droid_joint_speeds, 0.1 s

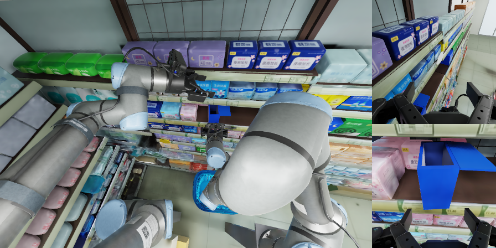R joints -28 -127 -135 33 44 39, 523 -11 49, 85 6 -53, 7 -100 0, 87. L joints -79 -75 -122 -44 28 58, 472 23 406, 39 -83 -41, -91 -42 0, 87. Camera 68 1 765, 53 18 -83, 19 -98 -10

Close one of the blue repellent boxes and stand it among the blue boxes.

[-0.02, 0.09, 0.00, -0.08, 0.02, -0.02, 0.00, 0.00, 0.00, 0.00, 0.00, 0.00, 0.00, 0.00]
